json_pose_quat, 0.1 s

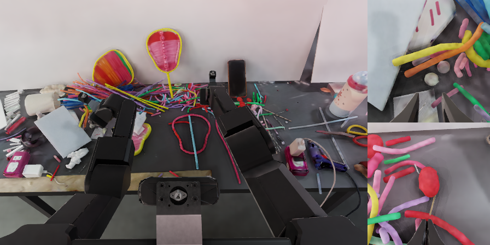R 733 -112 16, 63 8 -77, 3 -100 -9, 2. L 582 356 58, 22 66 -72, 95 -31 0, 24. Camera -21 -14 745, 65 2 -76, -1 -100 -3
{"right": {"position": [0.733, -0.112, 0.016], "rotation": [0.045, -0.941, 0.003, -0.335], "gripper": 0.002}, "left": {"position": [0.582, 0.356, 0.058], "rotation": [0.222, -0.750, -0.544, -0.304], "gripper": 0.024}}

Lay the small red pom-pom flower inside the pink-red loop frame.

{"right": {"position": [0.738, -0.111, 0.027], "rotation": [0.036, -0.934, -0.003, -0.355], "gripper": 0.000}, "left": {"rotation": [0.221, -0.750, -0.544, -0.304], "gripper": 0.025}}
